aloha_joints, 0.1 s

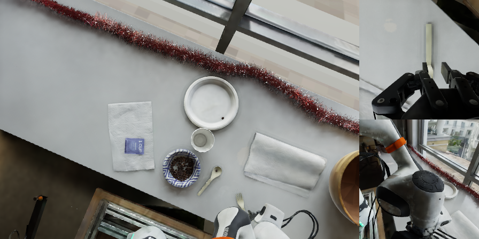R joints -15 -4 -34 -157 -1 153 -85, 262 -297 60, 1 2 -100, -61 79 1, 30. Camera 424 49 1065, 8 2 -100, 37 -93 1
[-0.267, -0.072, -0.597, -2.734, -0.013, 2.677, -1.491, 0.34]

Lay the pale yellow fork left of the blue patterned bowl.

[-0.247, 0.037, -0.591, -2.721, 0.080, 2.758, -1.569, 0.34]
